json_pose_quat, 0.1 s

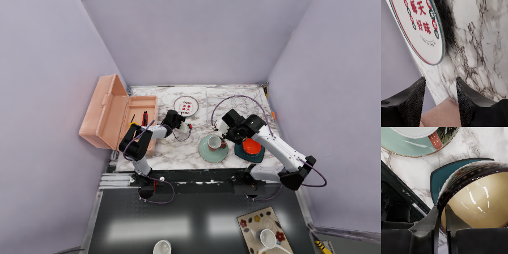R 167 -198 200, 24 10 -96, 88 -45 18, 7. L 417 137 60, 70 -37 -61, -53 30 -79, 40. Camera -167 41 950, 49 0 -87, -1 -100 0
{"right": {"position": [0.167, -0.198, 0.200], "rotation": [0.025, 0.840, 0.526, 0.130], "gripper": 0.007}, "left": {"position": [0.417, 0.137, 0.060], "rotation": [0.230, -0.457, 0.774, -0.374], "gripper": 0.040}}

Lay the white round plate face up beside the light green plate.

{"right": {"rotation": [0.026, 0.840, 0.527, 0.130], "gripper": 0.000}, "left": {"position": [0.428, 0.129, 0.065], "rotation": [0.247, -0.457, 0.754, -0.403]}}
